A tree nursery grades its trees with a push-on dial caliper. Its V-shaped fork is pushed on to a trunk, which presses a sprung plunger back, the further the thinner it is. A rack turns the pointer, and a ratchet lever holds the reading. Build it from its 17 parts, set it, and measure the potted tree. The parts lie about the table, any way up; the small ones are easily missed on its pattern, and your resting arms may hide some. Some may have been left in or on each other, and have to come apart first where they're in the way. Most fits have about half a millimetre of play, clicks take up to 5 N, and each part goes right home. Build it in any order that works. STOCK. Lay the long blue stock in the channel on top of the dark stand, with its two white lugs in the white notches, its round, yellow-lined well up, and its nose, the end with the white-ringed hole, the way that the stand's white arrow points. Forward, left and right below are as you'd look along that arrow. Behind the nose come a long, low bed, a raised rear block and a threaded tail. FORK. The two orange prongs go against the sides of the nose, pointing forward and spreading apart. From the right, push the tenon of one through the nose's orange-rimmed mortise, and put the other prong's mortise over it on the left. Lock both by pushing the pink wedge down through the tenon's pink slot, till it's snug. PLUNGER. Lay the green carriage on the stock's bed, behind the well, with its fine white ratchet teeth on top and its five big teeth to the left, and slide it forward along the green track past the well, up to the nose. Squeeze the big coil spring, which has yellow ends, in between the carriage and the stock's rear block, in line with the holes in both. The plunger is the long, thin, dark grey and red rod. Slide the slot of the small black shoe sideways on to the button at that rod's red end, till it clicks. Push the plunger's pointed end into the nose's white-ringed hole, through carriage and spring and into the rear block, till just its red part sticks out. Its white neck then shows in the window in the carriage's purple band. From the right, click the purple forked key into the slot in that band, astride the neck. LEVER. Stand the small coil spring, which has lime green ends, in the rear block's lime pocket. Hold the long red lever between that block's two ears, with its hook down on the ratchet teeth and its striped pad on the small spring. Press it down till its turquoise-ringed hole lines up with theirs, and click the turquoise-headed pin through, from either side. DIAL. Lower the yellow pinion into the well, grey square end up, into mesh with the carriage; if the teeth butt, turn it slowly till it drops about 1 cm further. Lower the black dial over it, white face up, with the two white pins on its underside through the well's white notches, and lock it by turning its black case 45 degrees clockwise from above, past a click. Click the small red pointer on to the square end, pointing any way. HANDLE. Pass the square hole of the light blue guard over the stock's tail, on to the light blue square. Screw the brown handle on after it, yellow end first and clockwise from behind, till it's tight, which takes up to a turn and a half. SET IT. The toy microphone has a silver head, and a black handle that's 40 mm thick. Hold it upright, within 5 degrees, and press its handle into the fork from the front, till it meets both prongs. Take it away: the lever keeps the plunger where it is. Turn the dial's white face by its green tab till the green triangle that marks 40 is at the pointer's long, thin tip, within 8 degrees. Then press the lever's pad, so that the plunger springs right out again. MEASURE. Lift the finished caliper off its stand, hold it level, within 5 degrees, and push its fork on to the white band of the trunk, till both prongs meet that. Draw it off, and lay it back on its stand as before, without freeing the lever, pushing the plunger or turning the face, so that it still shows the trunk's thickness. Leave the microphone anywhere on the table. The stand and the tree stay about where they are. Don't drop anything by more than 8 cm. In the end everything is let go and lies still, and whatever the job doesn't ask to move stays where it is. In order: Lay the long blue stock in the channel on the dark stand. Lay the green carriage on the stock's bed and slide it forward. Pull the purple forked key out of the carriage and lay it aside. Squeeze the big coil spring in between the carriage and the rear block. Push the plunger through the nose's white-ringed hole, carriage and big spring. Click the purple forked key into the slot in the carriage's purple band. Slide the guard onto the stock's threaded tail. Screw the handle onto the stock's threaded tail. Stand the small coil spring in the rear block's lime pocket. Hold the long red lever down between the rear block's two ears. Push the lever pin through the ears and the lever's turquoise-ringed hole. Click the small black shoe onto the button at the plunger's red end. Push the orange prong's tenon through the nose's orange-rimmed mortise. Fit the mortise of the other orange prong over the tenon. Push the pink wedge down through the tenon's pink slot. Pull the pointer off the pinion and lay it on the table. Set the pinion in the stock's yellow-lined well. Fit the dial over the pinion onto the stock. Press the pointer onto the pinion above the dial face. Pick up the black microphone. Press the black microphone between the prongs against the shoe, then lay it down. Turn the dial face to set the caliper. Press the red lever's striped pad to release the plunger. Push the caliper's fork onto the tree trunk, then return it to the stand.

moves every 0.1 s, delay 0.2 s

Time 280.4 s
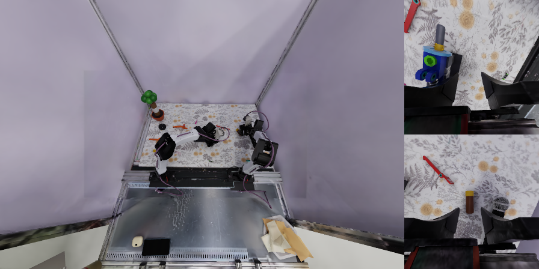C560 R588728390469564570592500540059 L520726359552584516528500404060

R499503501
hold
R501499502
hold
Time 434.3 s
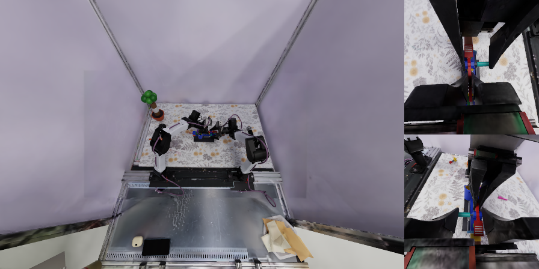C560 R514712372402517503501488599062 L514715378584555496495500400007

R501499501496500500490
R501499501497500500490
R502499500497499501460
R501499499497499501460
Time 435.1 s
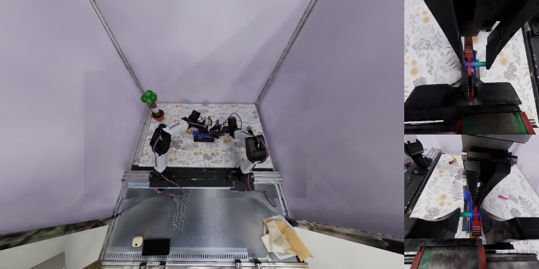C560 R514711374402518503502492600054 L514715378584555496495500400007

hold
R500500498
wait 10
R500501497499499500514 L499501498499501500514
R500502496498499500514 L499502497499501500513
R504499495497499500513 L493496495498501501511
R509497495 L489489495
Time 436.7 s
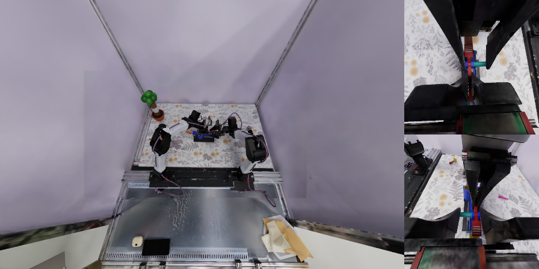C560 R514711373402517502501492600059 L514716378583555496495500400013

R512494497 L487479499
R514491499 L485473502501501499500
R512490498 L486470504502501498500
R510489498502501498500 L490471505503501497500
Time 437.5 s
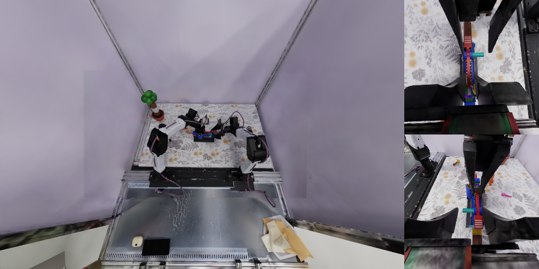C560 R518710372401517500500499600066 L507713377581558496498496400019

R508485502506502499500 L505480503504503496500
R508485502507502499500 L505480503505503495500
R507486502507502499500 L505483503504502495500
R505487502506501499500 L504487501503502496500
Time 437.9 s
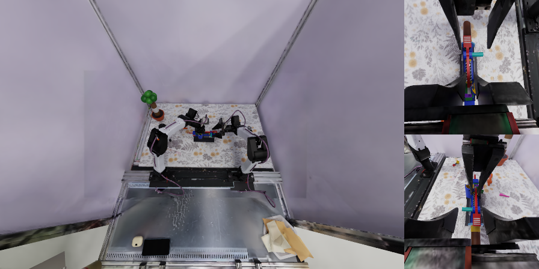C560 R520708373401517501500498600066 L507711377581558496497497400019

R503489501506501499500 L503491501502502497500
R503491501505501499500 L503494502502501497500
R503492500505501499500 L501497501
R503492500505501499500
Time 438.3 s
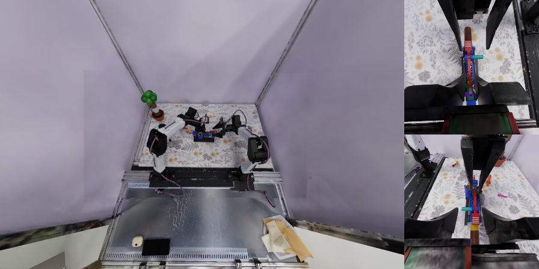C560 R520706373401517501501497600066 L508708378583556496495500400019

R503493500505501499500
R502496501503501499500 L500503499
R501500502 L500504499
R501503502 L499505498
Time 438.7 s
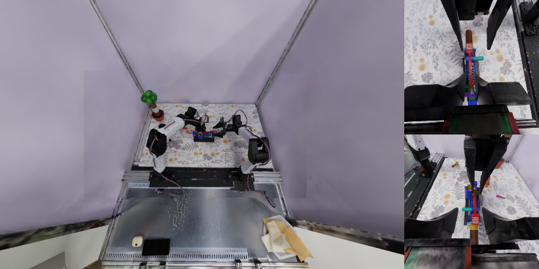C560 R521704373401517502501493600066 L508706378584554497495502400019

R500503502 L499505498
R500503502 L499505498
R500502502 L499505498
R500502502 L499503498
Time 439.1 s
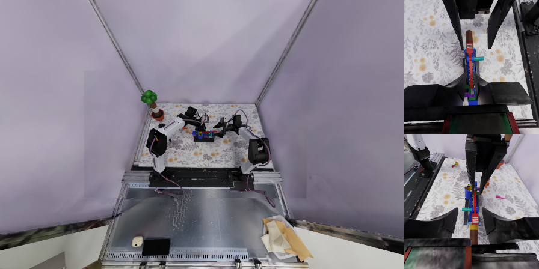C560 R521703373401517502501492600066 L508707378584554497495502400019

R500502502 L499503499
R500502502
R500502501
hold
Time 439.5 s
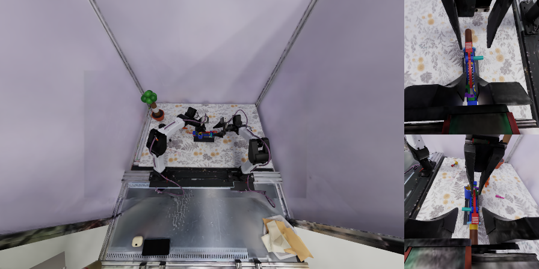C560 R521704373402517503501492600066 L508708378584554496495501400019

hold
hold
L495500500497496502505
L491500501495492503505
L487499501494488504500
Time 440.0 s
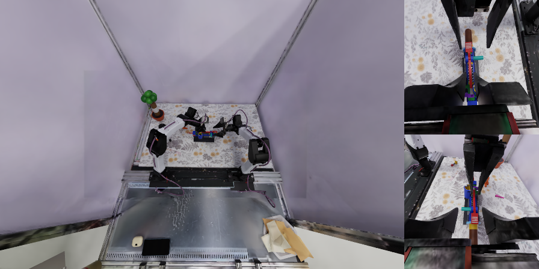C560 R521704373402517503502492600066 L508708378584554496495501400020

L483499502494485505500
L476497503493481506505
L470495503492478507505
L466494503491475508509
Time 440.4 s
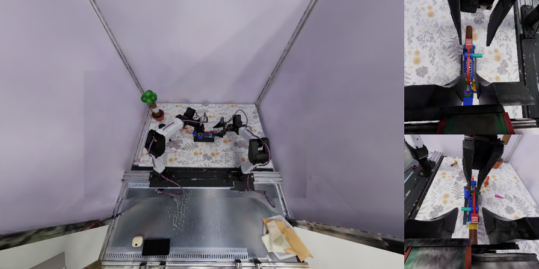C560 R521704373402517503502491600066 L505707377582557500504495400024

L463495502490474508506
L463497500488473509508
L462500499487473510505
L461501499487472510508
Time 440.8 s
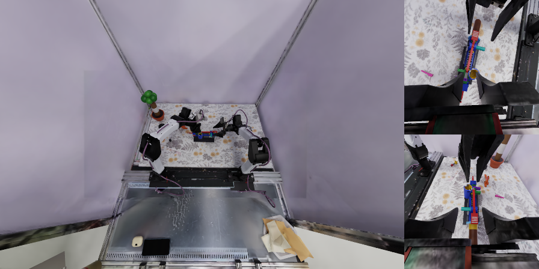C560 R521704373402517503502492600066 L496703377578561513525489404033

L461503498487472510506
L460504498487472510509
L461504498487473509506
L461506499487473509508
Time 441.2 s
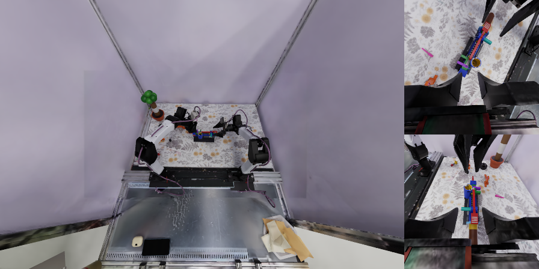C560 R521704373402517503502492600066 L486701376569568525549482414042

L461508498488473509505
L461510497488473510508
L461511497488473510505
L461512498488473510500
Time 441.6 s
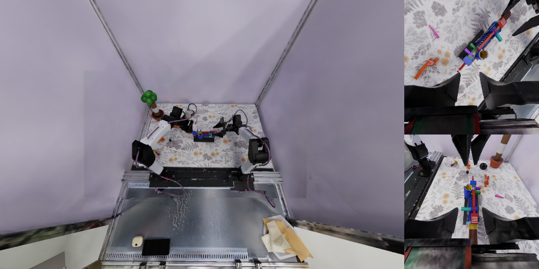C560 R521704373402517503502492600066 L476700376558574533569477431051

L459514498488472509500
L459517498489472509500
L459518497489473509500
L459520497489473510500
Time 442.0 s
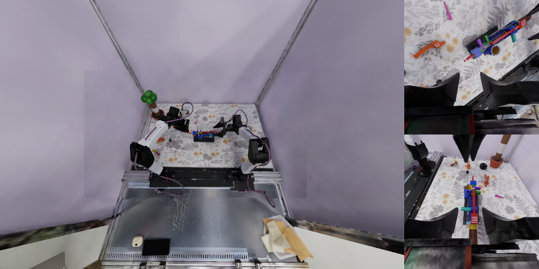C560 R521704373402517503502492600066 L466702376544581538584476452055

L460522498489473510500
L459525497489473510500
L459528497489473510500
L459529496489473510500
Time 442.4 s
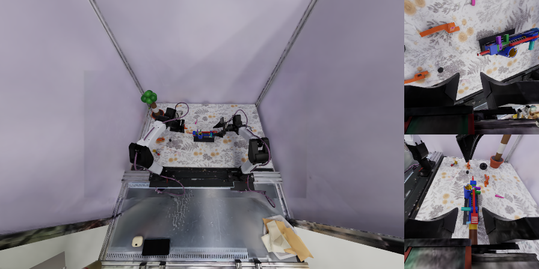C560 R521704373402517503502492600066 L455707375530587539595478476055

L459530497489473510500
L460532496488474510500
L460534496487474510500
L461536495486474510500
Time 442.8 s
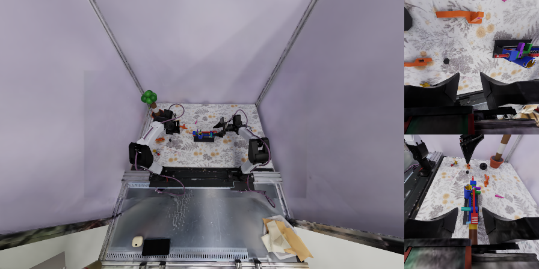C560 R521704373402517503502492600066 L445712374516592537598482502055

L462536494486474510500
L465534496488477509500
L469531498490480508500
L477525499492486507500
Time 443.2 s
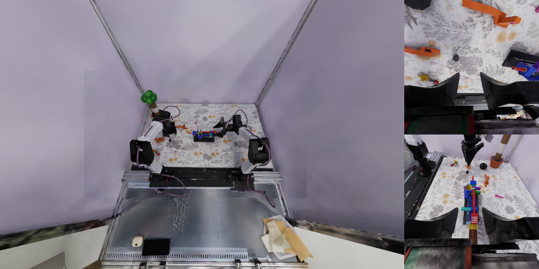C560 R521704373402517503502492600066 L436720374503595530596489527055

L483523499493491506500
L487522498495495506500
L489522497495497505500
L489522496495497505500
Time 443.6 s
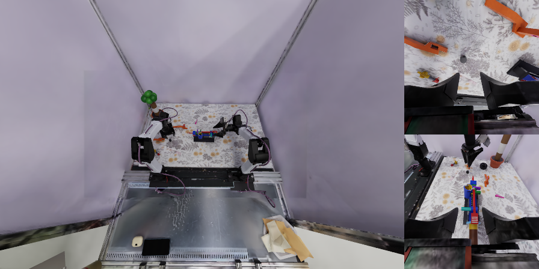C560 R521704373402517503502492600066 L431725373497597524592493539055

L489520498495498505500
L489519498496498505500
L489519498496498505500
L489519497496498505500
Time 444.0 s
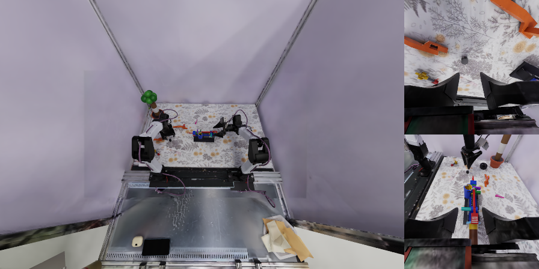C560 R521704373402517503502492600066 L430729372497597522591494541055

L490516498496499505500
L491513498496499505500
L491511499496499505500
L491510498496499505500
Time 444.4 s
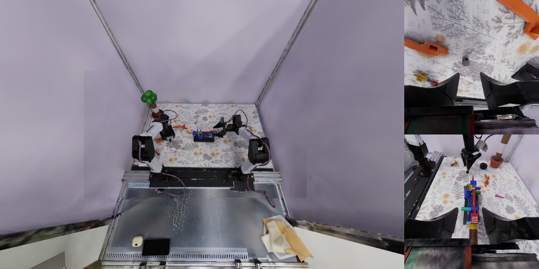C560 R521704373402517503502492600066 L429731372496598522591494542055

L491510498496499505500
L492510498496499505500
L493508498497499504500
L495505499498500503500
L497501500
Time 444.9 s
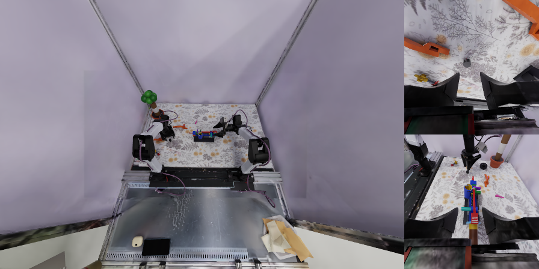C560 R521704373402517503502492600066 L428733372494598520591497542055

hold
hold
hold
hold
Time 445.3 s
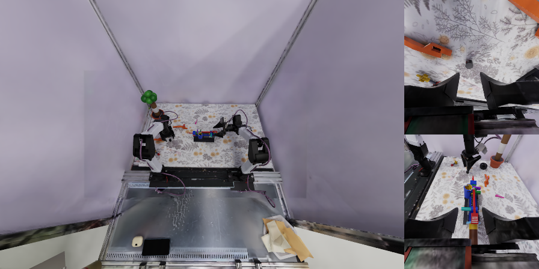C560 R521704373402517503502492600066 L427734372492598519590500543055

L500498498499505501500
L500496497497509502500
L500495495496513503500
L499494495496516504500
L499489498496520505500
L501486500496524506500
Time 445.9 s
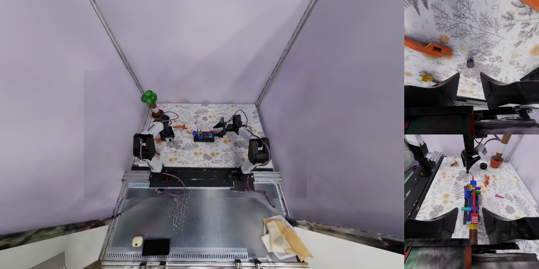C560 R521704373402517503502492600066 L427734370491598516593502537055

L503484501496528506500
L504484500495530507500
L503485498494530507500
L502484498494530507500
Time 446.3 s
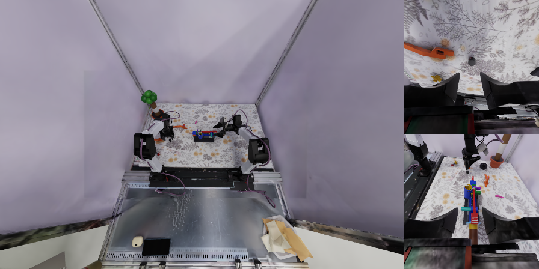C560 R521704373402517503502492600066 L426731370490598515598507518055

L502484499494530507500
L502484498494530507500
L503484499494531507500
L503485499494531507500
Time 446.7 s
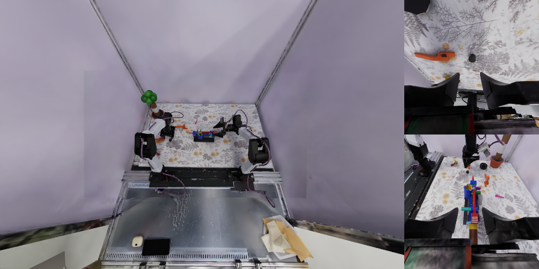C560 R521704373402517503502492600066 L426728371488598513599513492055

L503486500494531507500
L503487500495530507500
L503488500495530507500
L503489500495530507500
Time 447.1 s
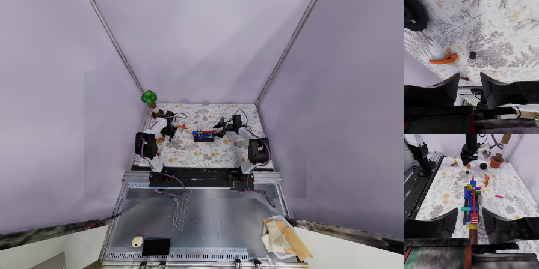C560 R521704373402517503502492600066 L427725371486598513592518465055

L503489502495530507496
L503490503495531507500
L504491503495531507500
L504493502495531507500
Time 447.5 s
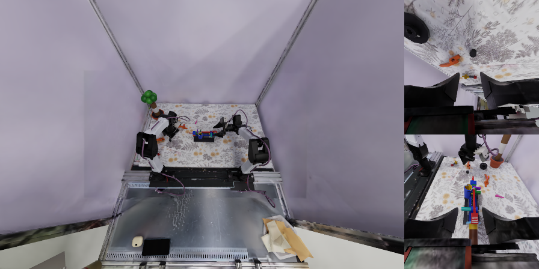C560 R521704373402517503502492600066 L427723371483598512578521442053

L504494502495530507500
L504496501495530507500
L503498500495530507500
L503500499495531507500
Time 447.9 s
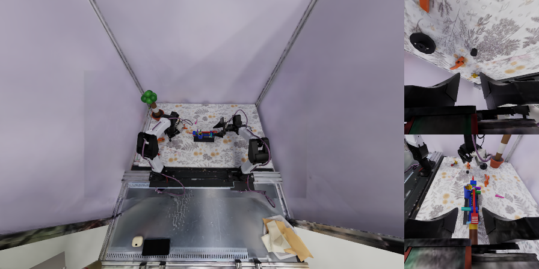C560 R521704373402517503502492600066 L428722372480597513559522422052

L503503497495531507500
L504502499496531507500
L505501501497531507500
L505500502498530506500
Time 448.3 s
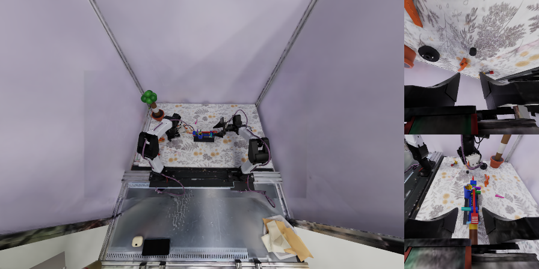C560 R521704373402517503502492600066 L428724371477597511534519408052

L505501502498530506500
L505503502497530506500
L506504502497531506500
L506504502497531506500
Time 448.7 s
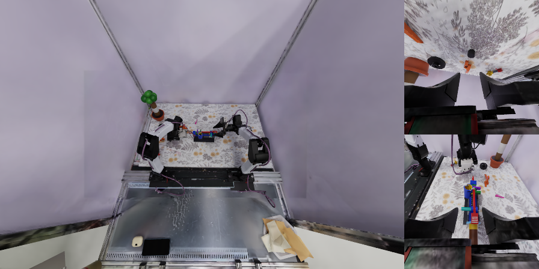C560 R521704373402517503502492600066 L428727371474596513508515401052

L506504501498531506500
L506503502498531506500
L507504503498531506500
L507503503498530506500
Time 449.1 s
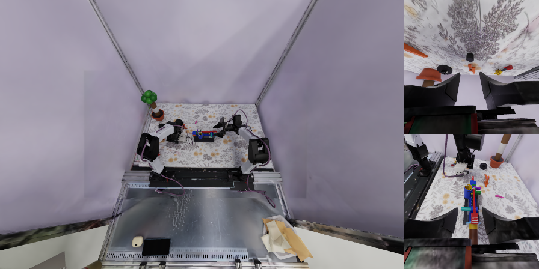C560 R521704373402517503502492600066 L428730371472595515481510402052

L506501503499523504500
L506500501499519503500
L505499500499516502500
L504501496498515503500
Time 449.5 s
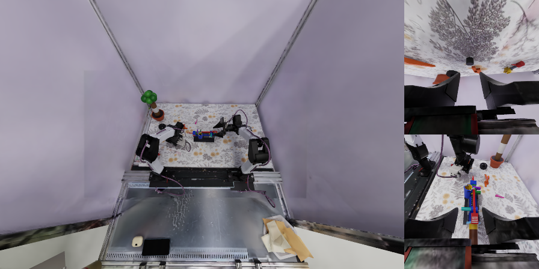C560 R521704373402517503502492600066 L429733371472594518458504409052

L503502494498514503500
L504500495499512502500
L504498497500509501500
L504495499501506500500
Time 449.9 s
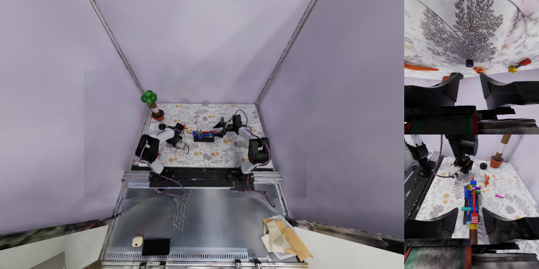C560 R521704373402517503502492600066 L429735370471594518448501415052

L504495499501504500500
L504495498501503500500
L504496497501503500500
L503496497
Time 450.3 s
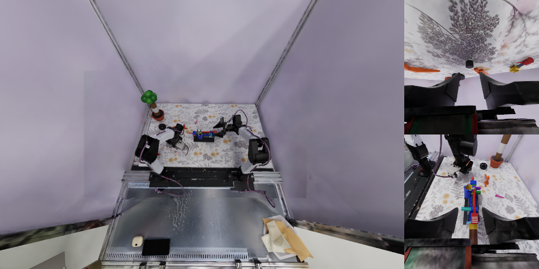C560 R521704373402517503502492600066 L429735371472594519445500417052

L501498497
hold
hold
hold
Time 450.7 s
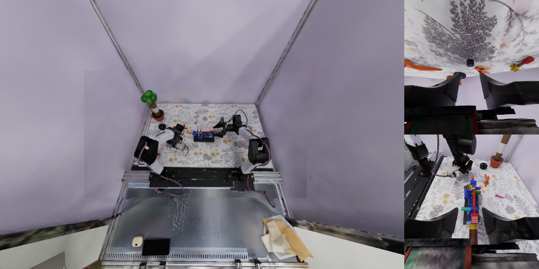C560 R521704373402517503502492600066 L430734370472594521443502418052

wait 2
L499505502500500500492
L499510505500500499492
L498514506500500499495
L498516507
L497517506
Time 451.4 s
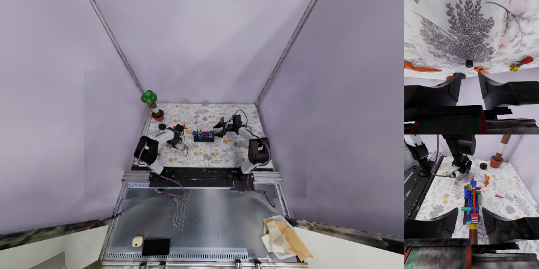C560 R521704373402517503502492600066 L430735370472594521442501418045

L497516504
L496515502498498499500
L495514501
L495515501498498500500
